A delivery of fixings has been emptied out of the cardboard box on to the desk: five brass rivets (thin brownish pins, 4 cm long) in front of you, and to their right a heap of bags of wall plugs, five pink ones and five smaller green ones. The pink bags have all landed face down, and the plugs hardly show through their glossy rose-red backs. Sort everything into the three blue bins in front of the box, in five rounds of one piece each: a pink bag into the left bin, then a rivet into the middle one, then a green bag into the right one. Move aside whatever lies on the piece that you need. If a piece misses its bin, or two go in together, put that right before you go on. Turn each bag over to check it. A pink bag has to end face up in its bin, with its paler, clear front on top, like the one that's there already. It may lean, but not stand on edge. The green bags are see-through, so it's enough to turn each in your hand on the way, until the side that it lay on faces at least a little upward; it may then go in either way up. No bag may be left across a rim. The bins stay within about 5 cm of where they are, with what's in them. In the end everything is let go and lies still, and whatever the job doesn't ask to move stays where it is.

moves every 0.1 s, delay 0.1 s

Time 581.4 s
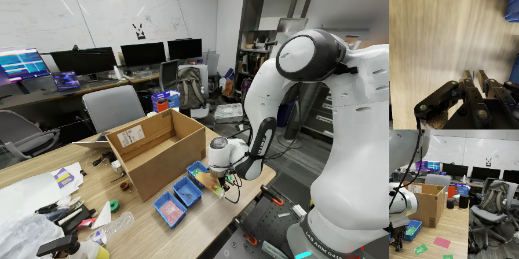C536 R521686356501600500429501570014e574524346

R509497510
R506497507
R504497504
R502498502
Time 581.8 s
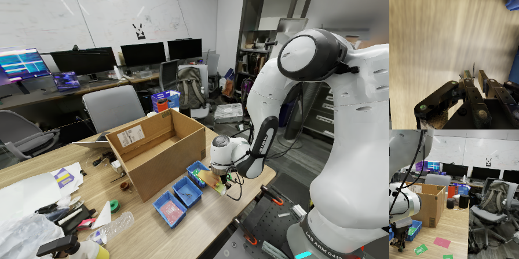C536 R522686358501600500429501570014e575524346

R502498501
R502498501
R502498501
R502498501
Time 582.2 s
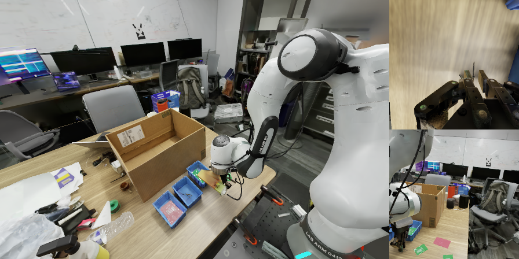C536 R522686358501600500428501569014e576524346

R501498501
hold
hold
hold
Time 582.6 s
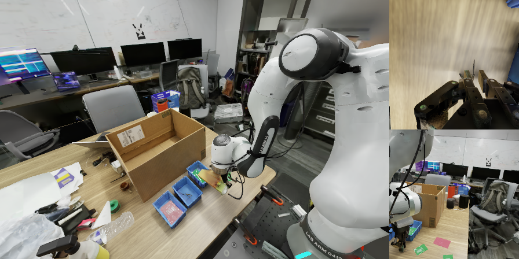C536 R523685358500600500428500569014e576523346

hold
hold
R499501499500501500485
R499502499500500500485
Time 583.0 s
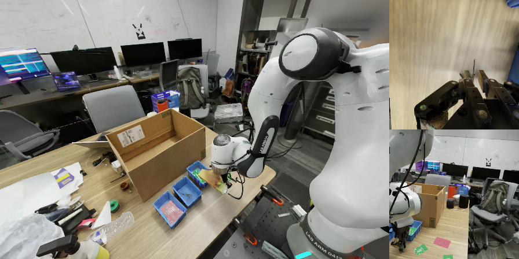C536 R523685358501600500428501569008e576523346

R499502500500500500487
R499502500
R498494500
R498485500
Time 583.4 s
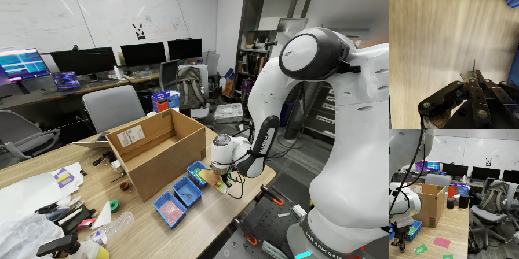C536 R523685358500600499428501569002e577522345

R496461499502497499498
R497439500505494497497
R498421500510487492497
R503412500514482487498
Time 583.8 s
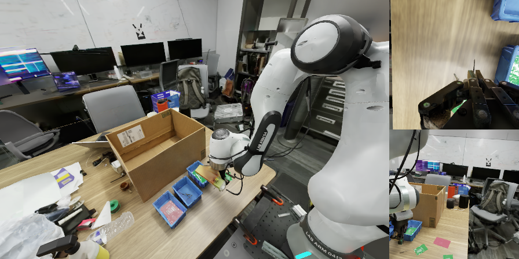C536 R517673358498600499425499566002e578515336

R495427496515478485498
R487445494515477485498
R462472489508471489497
R439491484500467493498
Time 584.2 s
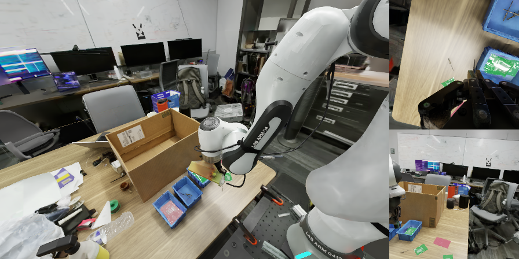C536 R510653354508599514409501542002e576505318

R420506483491467499498e479528555
R408515483486470503497e476541575
R422533488485477504497
R439549493486484503498
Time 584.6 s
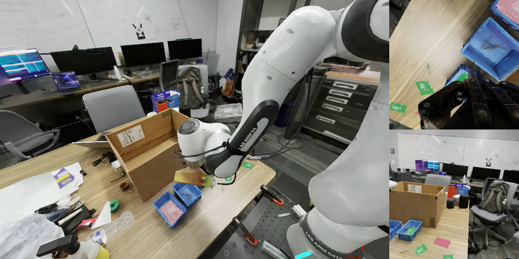C536 R490653348502600508401501516002e572509324

R462565499490490501497
R477574502493494500497
R484567503496497500498
R486556503e471542529
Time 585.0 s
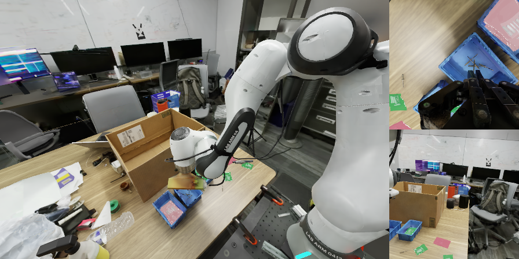C536 R484669347501600499400501506002e565521339

R487540504e476531518
R487528505
R488518506
R490512506503501501497
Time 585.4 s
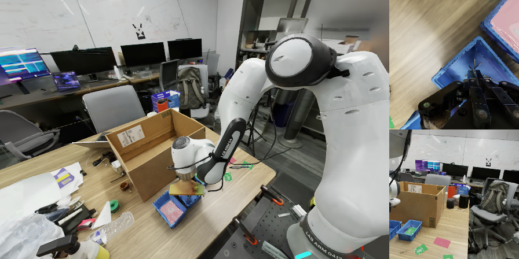C536 R482678346501600497400501505002e561528344

R492509506
R493509506
R493509506
R494509505
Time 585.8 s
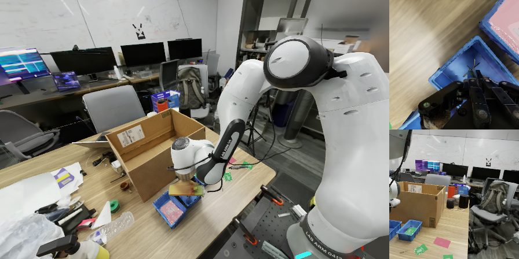C536 R482678347500600498400500505002e560529344

R494508504
R495506502
R497504501
hold
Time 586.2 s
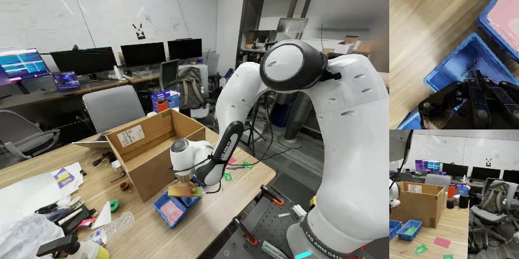C536 R480681348500600499400500506002e559530345

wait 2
R501498500
R501498500
R501498500
R501498500
R501498500
R501498500
R501498500
R501498500
R501498500
R501498500
R501498500
R501498499
R501499499
R502499499
R502500498
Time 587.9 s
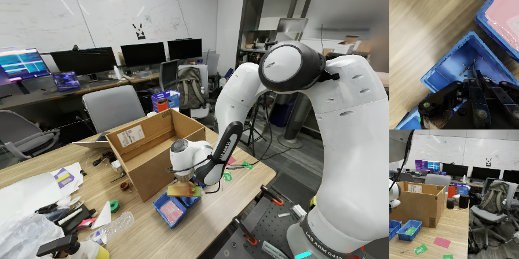C536 R480680348500600500400500506002e559530345

R502500498
hold
hold
hold
hold
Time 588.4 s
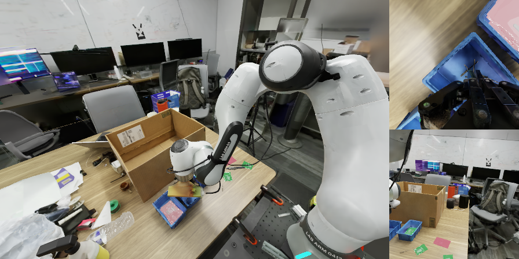C536 R480680348500600500400500506002e559530345

hold
R500491500500500500540
R500483500500500500540
R500459500500501499540
R502439501499502499540
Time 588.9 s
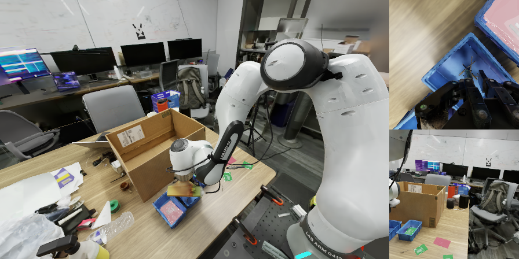C536 R479677347498600500400498507022e561527343

R506419502500506498540
R510408503502510497540
R522418507503513496535e531443431
R531431510504515495526e525449425
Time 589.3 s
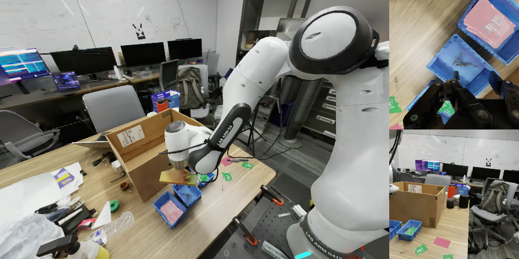C536 R477653348497600498401497517058e569515333

R552456521504521496517
R568475530504526498508
R579490537503532502500
R579497540503537507500
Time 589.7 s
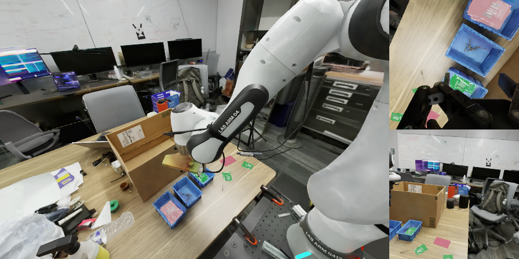C536 R495643355498600500411498546075e575504312

R572498537502537511500
R564497534502536513500
R555496531501533516500
R549495529499530518500
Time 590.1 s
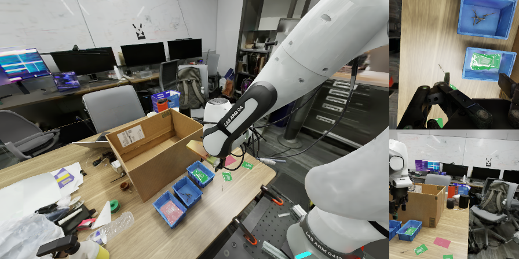C536 R515644365484599502437489577075e577500299

R544496526496528521500
R541497525493526523500
R541503526490525526500
R542509526487524529500
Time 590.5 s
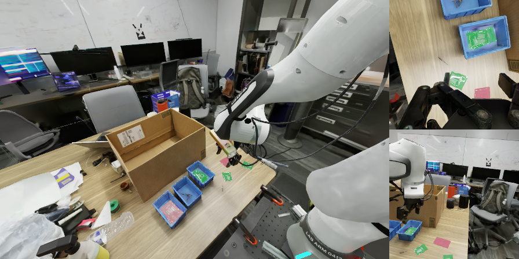C536 R530643372467594504463483591075e580500297

R528529520485521530500
R514548516484519530500
R498569512484515528500
R489583511484513526500
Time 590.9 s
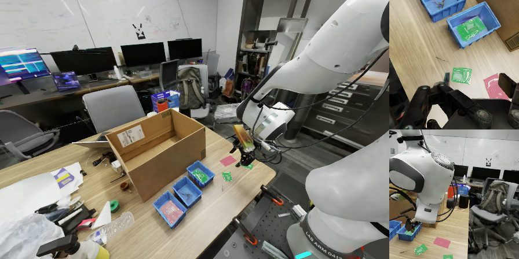C536 R541652374444583503489489599075e585503311

R485583513487510522500
R485579514490508518500e519567608
R486565515494505513500e512559581
R488551514497503508500
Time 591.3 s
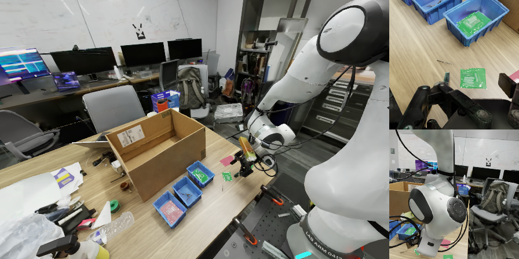C536 R541674374431572499499500600075e592515339

R488537513499501505500
R487526511500501504500
R489519510501501503500
R491515509
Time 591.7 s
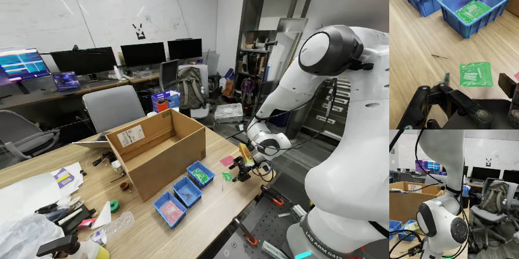C536 R539681375429571498499501600075e593523347

R494513508
R495513508
R495513507
R495513506
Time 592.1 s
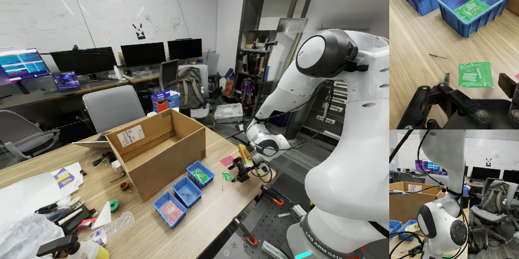C536 R539682376429570499499501600075e593524349

R495513506
R495512506
R495511506
R495510506
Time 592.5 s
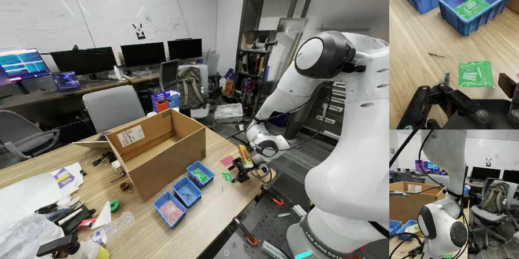C536 R539683376429570499499501600075e593526350

R495510506
R496508505
R497506503
R498503502
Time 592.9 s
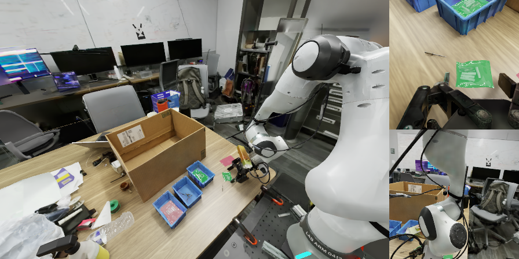C536 R538686377429570499500501600075e592527352

hold
R499498500
R499497500
R500497499
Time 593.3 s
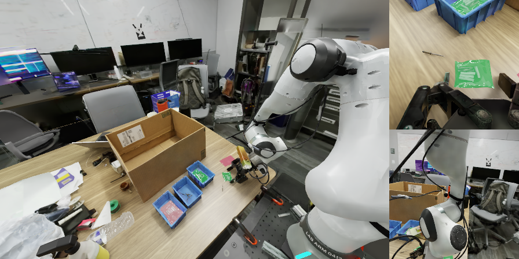C536 R538686377428570500500501600075e592528353

R500497499
R500497499
R500497499
R501497499
R501497499
R501497499
R501498499
R501498499
R501498499
hold
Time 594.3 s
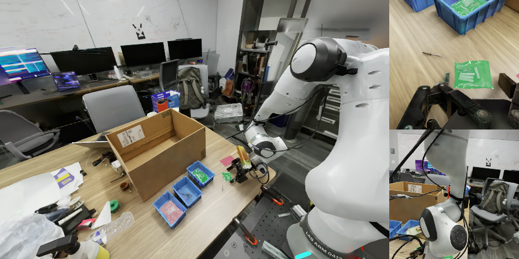C536 R538686377428569500500500600075e592528352

hold
hold
hold
hold
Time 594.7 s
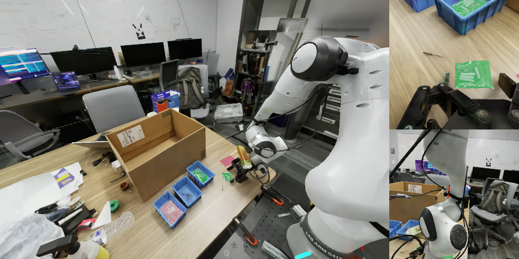C536 R538685377428570500500500600075e592528352

hold
R500501500500500500460
R500501500500500500460
R500501500500500500460
R500501500500500500460
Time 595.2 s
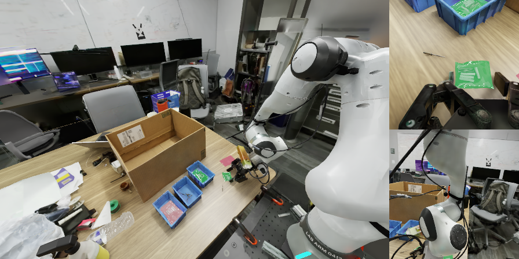C536 R538685377428570500500500600057e592527352

R499493500500500500460
R498485500499500500460
R496469499506490503460
R495454499513479506460
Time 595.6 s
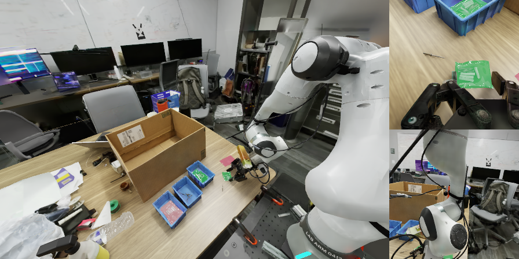C536 R537683378427569500499499600056e592525350

R496447497523467509490
R498446497530460512490
R501452495534458515490
R502459494536457518490
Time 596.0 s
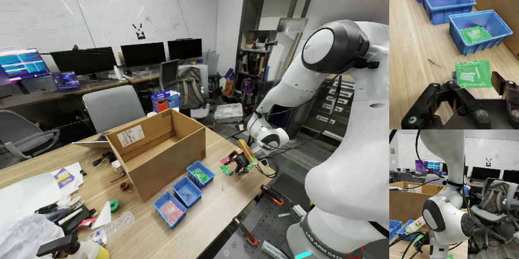C536 R534668378421561490466472590055e594519343

R503467495538458520490
R502472496540459523490
R500477499541461525490
R499480502542462527490
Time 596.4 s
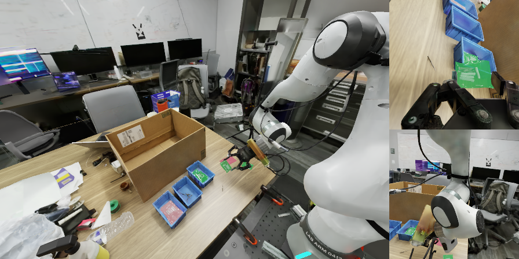C536 R534656375415547477447428545055e598517341

R495484503543464528490
R492488504544465529490e512521522
R487494504545466529490e509523524
R484498504545466528490
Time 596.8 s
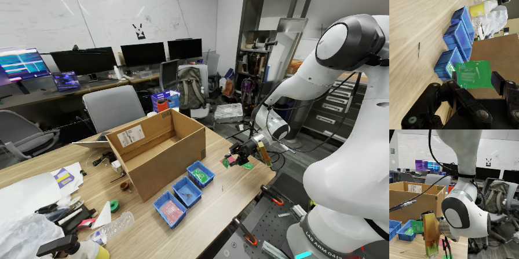C536 R532650375413536466465407491055e600519343

R483502504545465526490
R481504504545464525490
R480506504544464525490
R480506505543465526490
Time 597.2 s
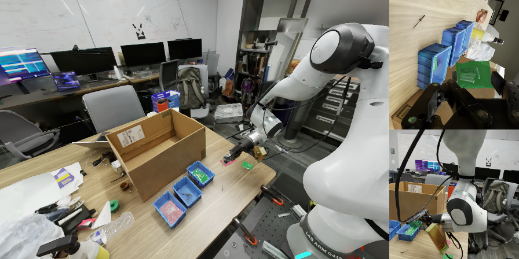C536 R527649374418534454494415448055e600523347

R481507505540466527490
R482508506538467527490
R483509506534469528490
R484509507531471528490
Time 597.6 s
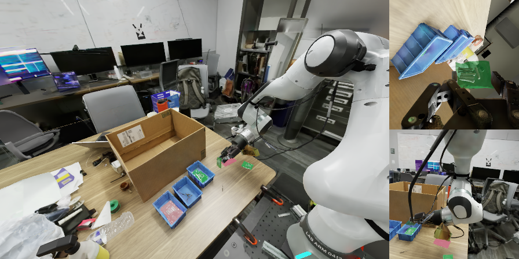C536 R522648373426534442534444424055e600527351

R484509507528473528490
R484509508526474528490
R483509508524475528490
R482509508522476528490
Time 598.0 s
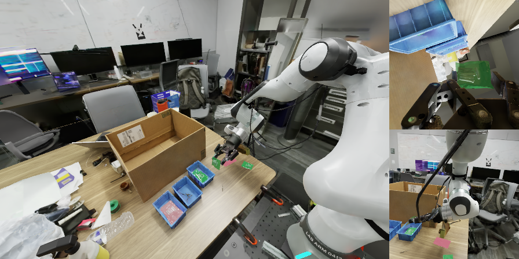C536 R518649373434532432566481428055e600533355

R486509509516483521490
R491509509510490513490
R496508509506494508490
R499507508504496505490
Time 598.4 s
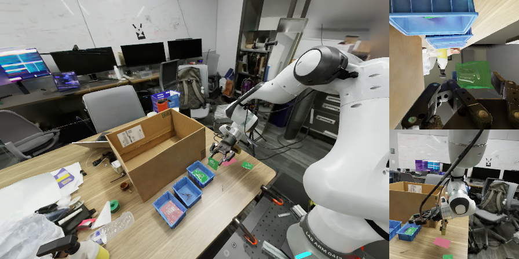C536 R515650373437530428574495433055e599537358

R499506508503497503490
R499505507503497503490
R498504506502498502490
R498503504
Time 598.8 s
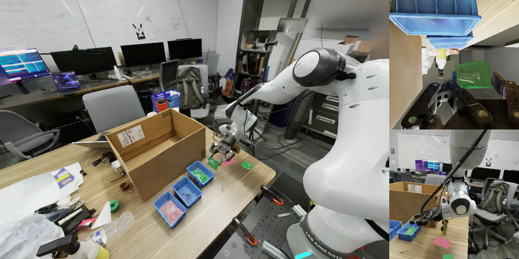C536 R515651375438531428576499435055e600539359

R498502502
hold
hold
hold
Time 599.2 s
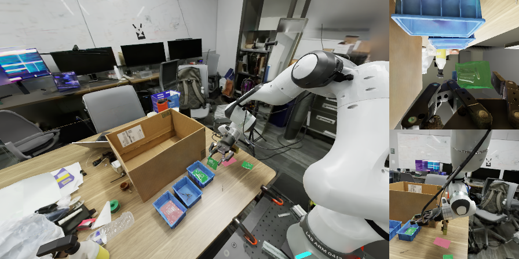C536 R515651375438530427576500435055e600540360

R501498499
R501499499
R501499499
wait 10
R500499500504500496490
R498500500508500492490
R494502501518501481490
R489505501527502471490
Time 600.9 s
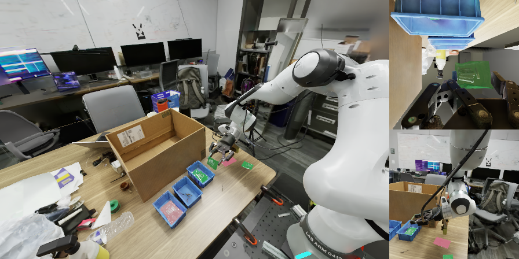C536 R514652376440540431575499434055e596533355

R485504499536502462490
R483502497541501457490
R482499497543502456490
R482498498544503457490
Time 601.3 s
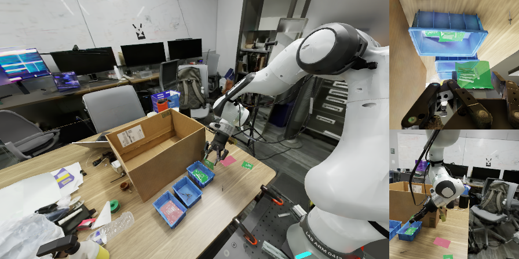C536 R507654376466582454574493433055e583518341

R483500501542505462490
R484502504539506467490
R484509507536506473490
R483516510533506476490
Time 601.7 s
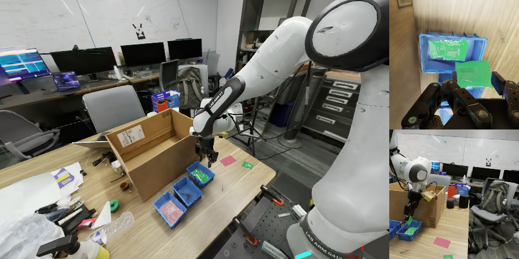C536 R503655374502600491571492430055e569511327

R485524510530506479490
R485531510528506481490
R485533510520505488490
R487533510512504493490
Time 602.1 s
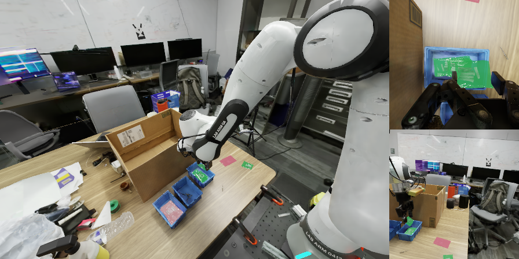C536 R501661374521596516568498426055e560513323

R490528512506503497490
R492523513504503498490
R491520511503502499490
R490518508
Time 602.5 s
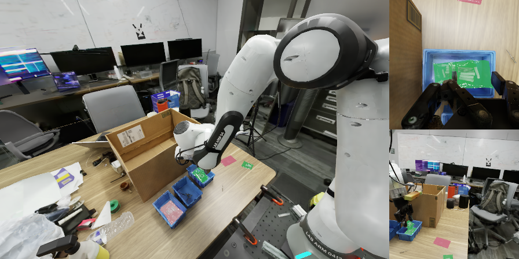C536 R502666376524595519566498425055e555516325

R489521506
R488525505
R488525505
R487525505502501502490
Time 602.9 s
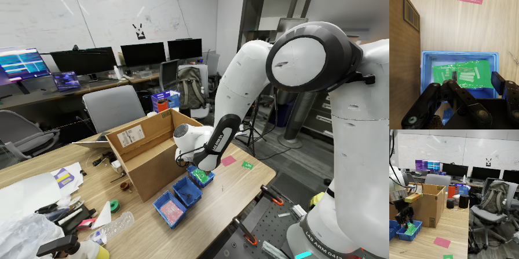C536 R502670376526595519566497425055e553519327

R487520505502501503490
R487515505502501503490
R487511505502501503490
R487509505
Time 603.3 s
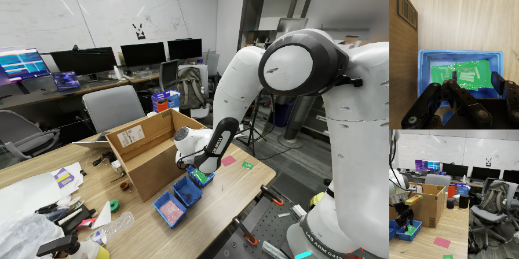C536 R502673376525595519566497425055e551520328

R487508505
R488509504
R490508503
R494507502
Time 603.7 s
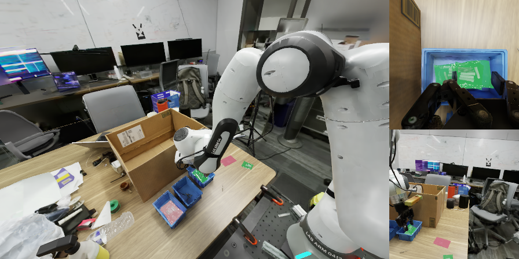C536 R500674377523595520566500425055e550521328

R497504502
R499501502
hold
R501498500
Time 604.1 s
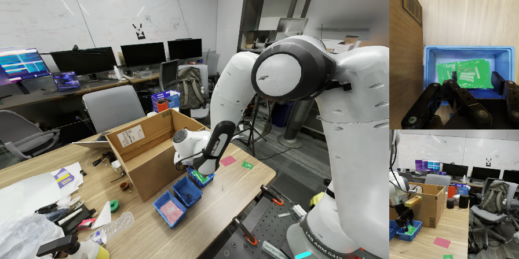C536 R499675377523595520566500424055e549522329

R501498499
R501498499
R501498499
R501498499
R501498499
R501498499
R501498499
R501498499
R501498499
R501498499
R501498499
R501499498
R502499498
R502500498
R501500498
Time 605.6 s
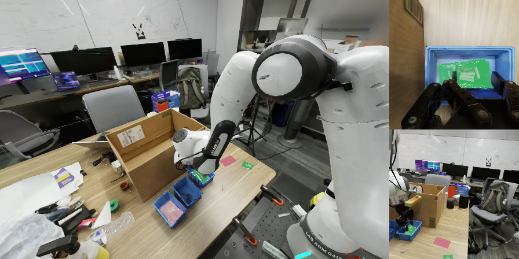C536 R499675377523595520566500424055e549522328

hold
hold
hold
hold
R500500500499500500517
